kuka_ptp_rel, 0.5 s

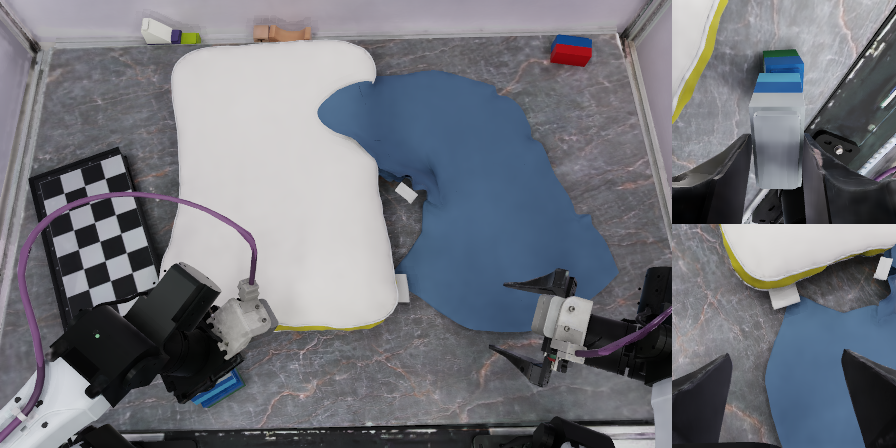R joints -22 55 47 -78 -67 -100, 179 -220 183, 36 85 -39, 93 -29 22, 77. L joints -38 65 49 -63 13 19, 123 174 103, 2 -31 -95, -85 -50 15, 31. Camera 57 -14 884, 34 1 -94, -2 -100 -1

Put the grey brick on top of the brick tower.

R: GRIP(77.7)
L: PTP_REL {A1 -0.12, A2 -0.01, A3 0.08, A4 -0.08, A5 -0.05, A6 -0.04}
L: GRIP(0.0)
